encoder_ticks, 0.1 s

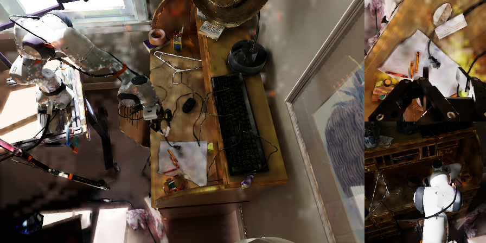R joints -32 29 -5 -113 -17 162 42, 552 -429 141, 16 -33 -93, 90 45 0, 46. Camera 497 -978 1320, 12 43 -90, 96 -28 -1
1683,2377,1987,762,1852,3891,2526,46

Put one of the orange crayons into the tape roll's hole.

1613,2485,2012,894,1898,3854,2471,46
